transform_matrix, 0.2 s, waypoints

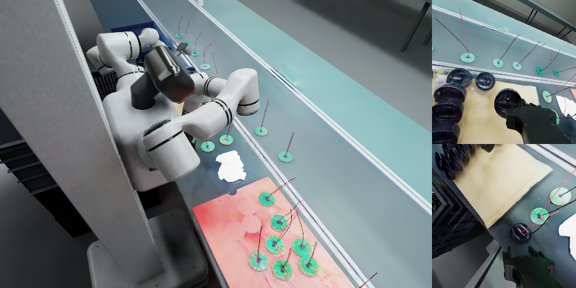R 116 103 75, -19 14 -97, 71 -67 -23, 56. L 284 366 108, 48 -28 -83, 1 -95 32, 4. Camera -69 -610 869, 29 62 -73, 91 -42 0
right matrix: 0.684 0.706 -0.185 0.116 0.729 -0.671 0.135 0.103 -0.029 -0.228 -0.973 0.075; gripper: 0.056
left matrix: 0.878 0.005 0.478 0.284 0.159 -0.946 -0.282 0.366 0.451 0.324 -0.832 0.108; gripper: 0.004

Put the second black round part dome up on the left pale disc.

right matrix: 0.670 0.652 -0.354 0.160 0.731 -0.496 0.469 0.075 0.130 -0.573 -0.809 0.101; gripper: 0.054
left matrix: 0.954 0.051 0.297 0.292 0.231 -0.756 -0.612 0.281 0.193 0.652 -0.733 0.141; gripper: 0.000
